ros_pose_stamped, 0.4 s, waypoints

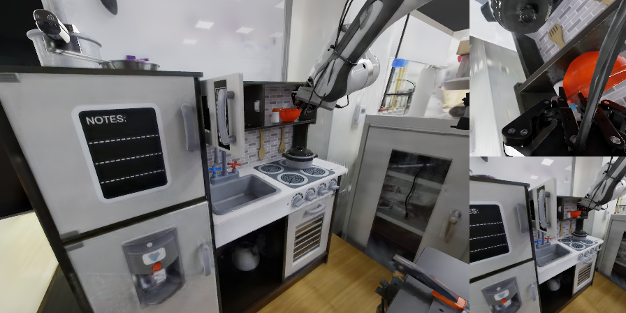R 663 -342 253, 68 -32 -66, 66 65 37, 18. Camera 144 334 312, 80 -51 -31, -54 -84 -4
pose: {position: {x: 0.6628, y: -0.3424, z: 0.2529}, orientation: {x: 0.417, y: 0.809, z: 0.013, w: 0.415}}
gripper: {position: 0.0183}

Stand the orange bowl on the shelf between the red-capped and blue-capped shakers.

pose: {position: {x: 0.6660, y: -0.3413, z: 0.2410}, orientation: {x: 0.414, y: 0.811, z: 0.016, w: 0.414}}
gripper: {position: 0.0295}
